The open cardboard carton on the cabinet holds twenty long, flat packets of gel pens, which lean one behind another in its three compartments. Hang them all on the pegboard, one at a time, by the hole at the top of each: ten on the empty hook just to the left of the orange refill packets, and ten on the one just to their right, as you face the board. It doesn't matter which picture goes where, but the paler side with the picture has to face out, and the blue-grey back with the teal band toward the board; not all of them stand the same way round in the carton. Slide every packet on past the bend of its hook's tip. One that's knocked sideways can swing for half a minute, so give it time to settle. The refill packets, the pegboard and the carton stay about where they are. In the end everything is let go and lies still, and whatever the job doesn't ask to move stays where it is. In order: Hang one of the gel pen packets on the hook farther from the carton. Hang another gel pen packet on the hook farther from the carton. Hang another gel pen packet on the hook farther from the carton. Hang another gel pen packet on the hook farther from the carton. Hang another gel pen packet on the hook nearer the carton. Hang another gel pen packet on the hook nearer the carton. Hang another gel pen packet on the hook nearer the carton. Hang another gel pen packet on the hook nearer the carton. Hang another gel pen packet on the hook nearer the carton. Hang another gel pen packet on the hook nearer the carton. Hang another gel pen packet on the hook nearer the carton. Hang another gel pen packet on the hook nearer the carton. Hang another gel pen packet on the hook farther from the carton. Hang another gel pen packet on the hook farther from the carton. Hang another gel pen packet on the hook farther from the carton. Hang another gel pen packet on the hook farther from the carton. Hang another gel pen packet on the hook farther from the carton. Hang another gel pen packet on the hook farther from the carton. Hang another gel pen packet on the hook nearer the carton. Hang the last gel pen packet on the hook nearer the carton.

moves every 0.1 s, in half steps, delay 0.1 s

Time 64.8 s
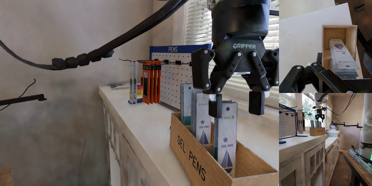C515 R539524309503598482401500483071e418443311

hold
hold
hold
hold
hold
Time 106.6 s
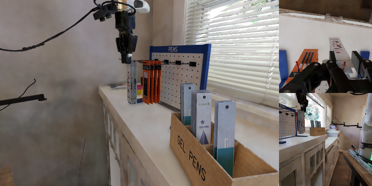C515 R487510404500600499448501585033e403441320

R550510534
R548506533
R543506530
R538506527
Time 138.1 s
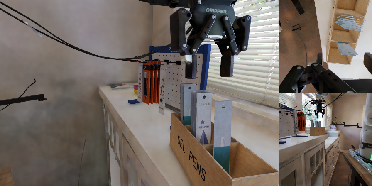C515 R531511317502599487596502527071e411441310

R542544471493520496500
R537538475493516496500
R530536480493512496500
R525532485495508497500
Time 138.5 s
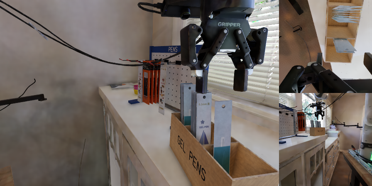C515 R535517314501599486598501519071e415442311

R520530489495506497500
R516530488495506497500
R514530487495504497500
R513530489495504497500
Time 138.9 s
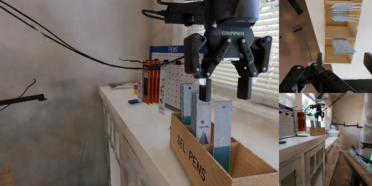C515 R536520313501599486598502518071e416443311

R513530489495504497500
R513526489496504495500
R513520489496504495500
R513514489495504497500
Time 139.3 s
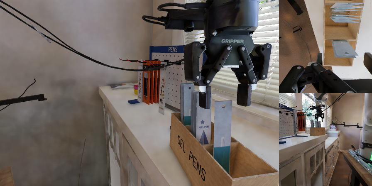C515 R536523313501599486598501518071e417443311

R512510491495504497500
R512508491495504497500
R510508494
R506508497
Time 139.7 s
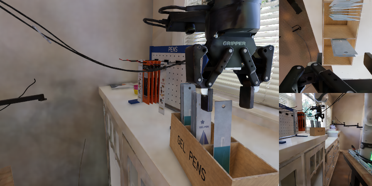C515 R537523312502599484599501516071e417443311

R504504500
hold
hold
hold
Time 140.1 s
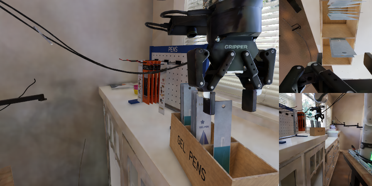C515 R538524312502599484599500516071e418443311

hold
hold
R500498500500500500460
R500498500500500500460
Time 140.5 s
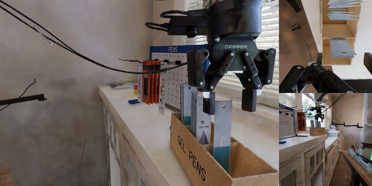C515 R538524312502599484599500516069e418443311

R500498500500500500460
R500498500500500500460
R500498500500500500469
R500498500500500500478
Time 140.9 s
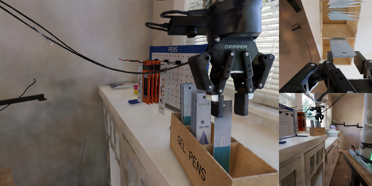C515 R538524312502599484599500516033e418443311

R500498500500500500486
R500498500500500500486
R500498500500500500486
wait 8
R498486499
R498472496
R497426501
R493384505
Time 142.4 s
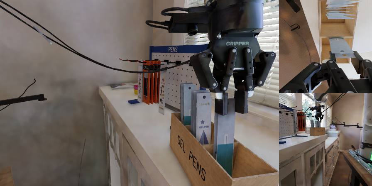C515 R539521312503599483599500515033e417443311

R493400505
R493432508
R494474506
R495500504500496504490
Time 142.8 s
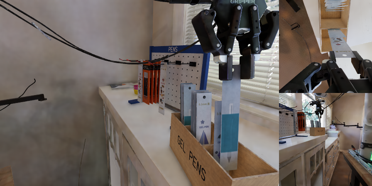C515 R538508312504599483599498514033e416443311

R495508504500496504490
R495508504500496504490
R498506503
R498504503
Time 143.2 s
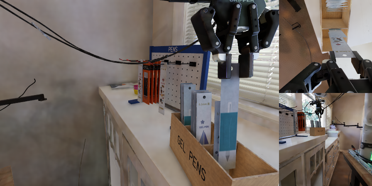C515 R538508312503599483599500515033e416443311

hold
hold
hold
hold
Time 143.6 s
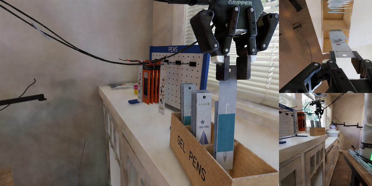C515 R538509313503599483599500516033e416443311

hold
R501452503
R499408509
R474400506502490501490
R451414501501478503490
R442446496501476503490
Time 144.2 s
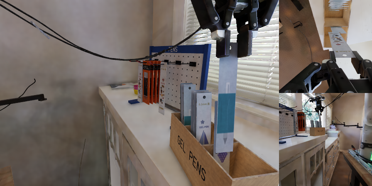C515 R535496313502599483598501520033e415442311

R424470495501468505490
R410484496501460505490
R420496498500468504490
R426506512501464503490
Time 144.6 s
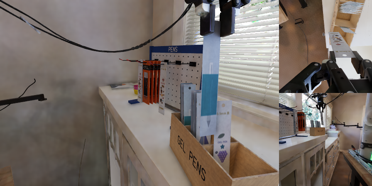C515 R526491313502599485593504536033e408441309

R434514526501458503490
R442522540501450503490
R451528553502446501490
R459530559503446499490
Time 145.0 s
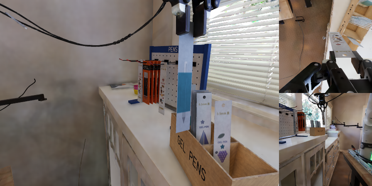C515 R519492318501599486583507556033e401440307

R462530561503446499490
R464530562504444498490
R466528563505444499490
R466528563507444500490
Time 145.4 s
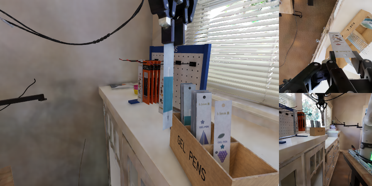C515 R514495326502599487564509576033e398439307

R465528565507446500490
R465528568510446499490
R464528569510446499490
R464528569512446500490
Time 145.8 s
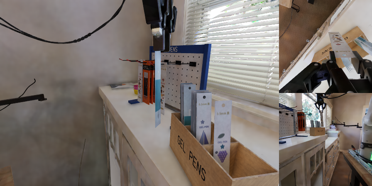C515 R511498335503599489540509591033e395439306

R463528568511446502490
R463528568511446502490
R464528569509446501490
R464528569510446499490
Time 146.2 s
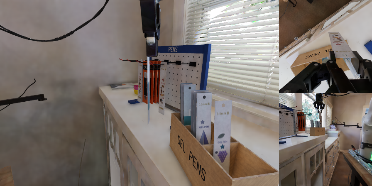C515 R506501344502600492513508599033e394439305

R464528569510446499490
R464528569511446502490
R467526569511446502490
R471526571511446502490
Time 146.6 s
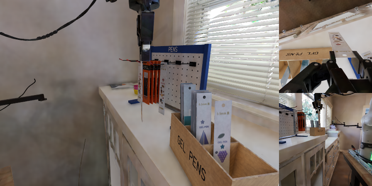C515 R502505353501600494485506599033e393439305

R477526572511446502490
R492526574511452502490
R505524570509458501490
R514522564507466500490
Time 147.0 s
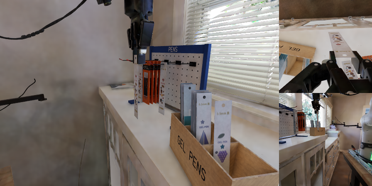C515 R499507362500600497459503591033e395439306

R525516552507478500490
R530508543507486500490
R533504535507492500490
R530502531505496499490
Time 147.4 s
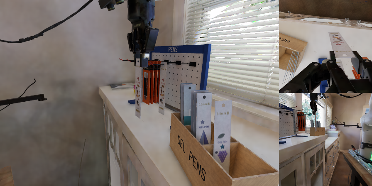C515 R502509367499600497450502587033e398439309

R528502528505498499490
R526502527505498499490
R524500526505498499490
R521500524505500499490
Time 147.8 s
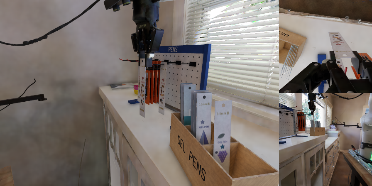C515 R505509369500600497448502586033e401440311

R516500521507500500490
R511502518507500500490
R507502516507500500490
R506502513
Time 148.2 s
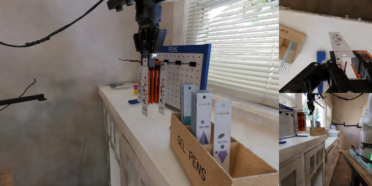C515 R506509370500600497448502585033e402440312

R505502512
R505502512
R507502508
R506502506
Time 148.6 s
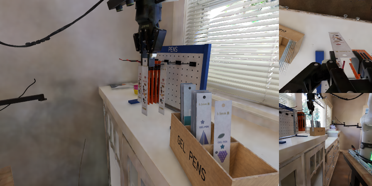C515 R506509372500600499448500585033e402440312

R506502501
hold
hold
hold
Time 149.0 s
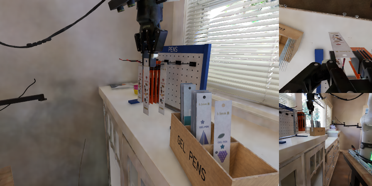C515 R507509372500600500448500586033e403440312

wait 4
R502500504
R508500507
R513500510
R514500508
R512498507
R509498505
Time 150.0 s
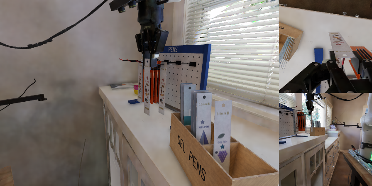C515 R508509373500600500448500585033e403440313

R507496504
R505496503
R503496502
R502498501
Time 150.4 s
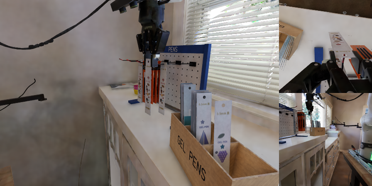C515 R509509373500600500448500586033e404440313

R502496501
hold
R500496500
R500496500
R500496500
R500496500
R500496500
R500496500
R500496500
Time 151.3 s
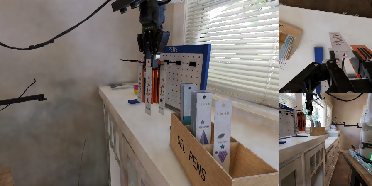C515 R509510373500600500448500586033e405440314

R500496500
R500496500
R505500503
R510504506
R517508510
R524512514
R528512516
R529510517
R529508517
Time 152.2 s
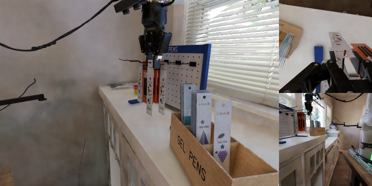C515 R511511374499600500448500586033e407441315

R529506517
R529504517
R531504518
R531504518
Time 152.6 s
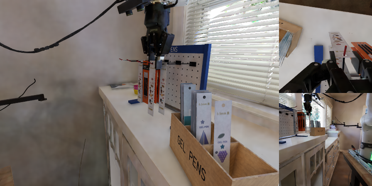C515 R512511375498600499448500586033e409441317

R531506518
R529506517
R528508516
R528510516
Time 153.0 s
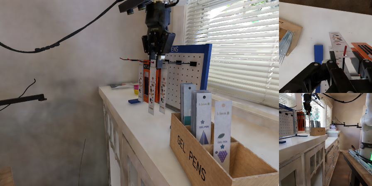C515 R513510375498600499448500586033e409441317

R526510515
R526510515
R526510515
R526510515
R526510515
R526510515501500494517
R526510515501500494517
R526510515501500494517
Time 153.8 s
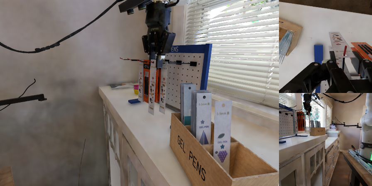C515 R514510376499600499448500586040e410442318

R520514509501500498509
R508518502
R499514497
R496508495
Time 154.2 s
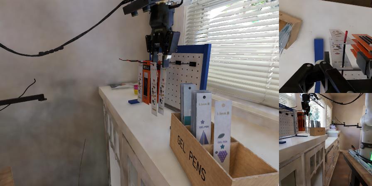C515 R517511378500600500448500586050e412442319

R493500496
R493498496
R493498496
R493498496
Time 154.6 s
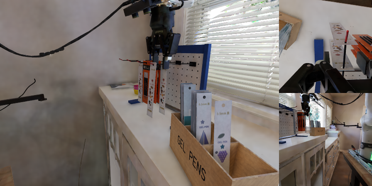C515 R517512378499600500449500586050e412442319

R493478496
R494458494
R493432496
R491414495
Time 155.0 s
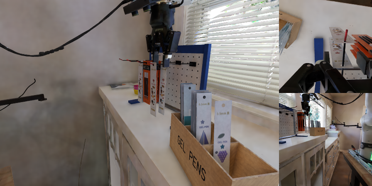C515 R517508378501600500448500586050e412442319

R506432469496484502521
R523458444494468503521
R525484445493472505519
R532498433490466506510
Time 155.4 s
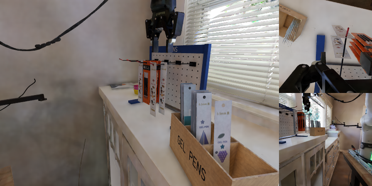C515 R519499373501600501440500580069e412442318

R537502429490460506500
R532502445490468506500
R537502436488464505500
R541500429486458504500
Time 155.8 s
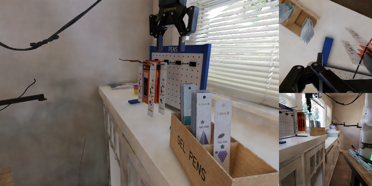C515 R523499364499600499427500568070e413442317

R535500444487466502500
R539500433485464503500
R541500425485458503500
R534500437485466503500
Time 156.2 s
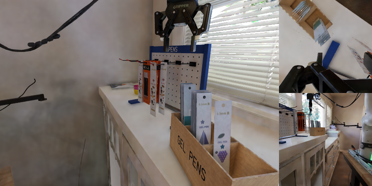C515 R527500355499600497415501552070e415443317

R537502429485464503500
R539506421484460504500
R531504435486466504500
R532510426486464504500
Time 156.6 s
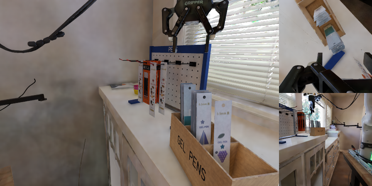C515 R532500346500600495406502535070e417444316

R531514419485460503500
R527512430485466503500
R525520425486466501500
R523528421486462501500
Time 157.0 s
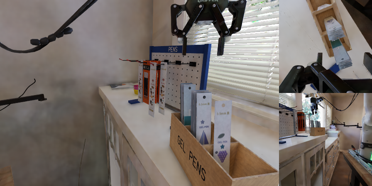C515 R535502336499600491402501518070e419444315

R521530424487464499500
R515540418488464500500
R510546415488464500500
R504548414488464500500
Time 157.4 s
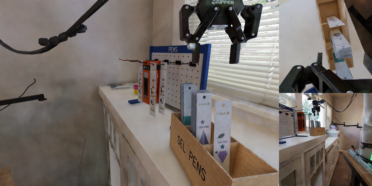C515 R538507325500599489400500499070e419444314

R498554427489470498500
R494554443492478498500
R491550460492484498500
R489538471492488498500
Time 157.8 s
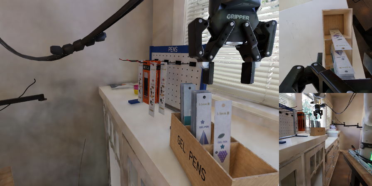C515 R539515316501599487401499487070e419444312

R491532479492492498500
R494526483493494496500
R495522485493496496500
R495520485495498497500
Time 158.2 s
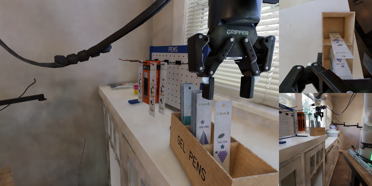C515 R538520315501599486401499485070e418443312

R495518485495498497500
R495518485495498497500
R496518486495498497500
R495514488494498499500
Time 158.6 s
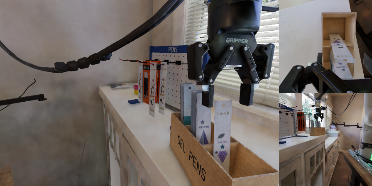C515 R538523314502599487401500485070e418443312

R495508488494498499500
R497504489495498497500
R499502490493498496500
R499500490493498496500
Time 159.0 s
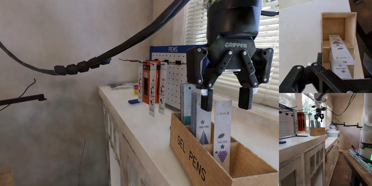C515 R538524314502599486401500485070e418443312

R496500491495498497500
R495498497
R496498500
hold
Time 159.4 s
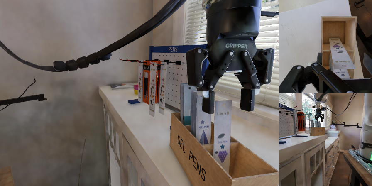C515 R538524312503599484401500484070e417443311

R500500504
R501500505
R502502504
hold
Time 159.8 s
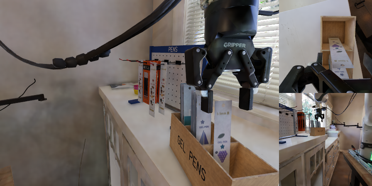C515 R537524313503599484401501483070e416443311

hold
hold
hold
R503500499499500502460
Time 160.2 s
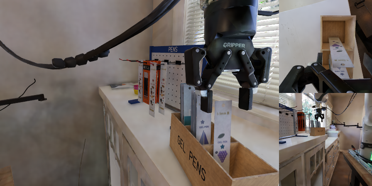C515 R537524313503599484401501484070e416443311

R503500499499500502460
R503500499499500502460
R503500499499500502461
R503500499499500502470
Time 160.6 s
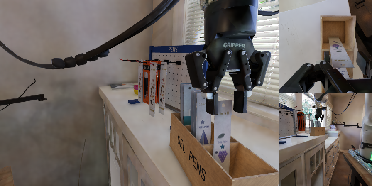C515 R537524313503599484401501484041e416443311

R503500499499500502479
R503500499499500502486
R503500499499500502487
R503500499499500502487
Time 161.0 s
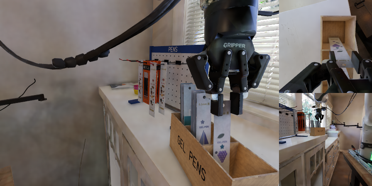C515 R538524313503599484401501484033e417443311

hold
hold
hold
hold
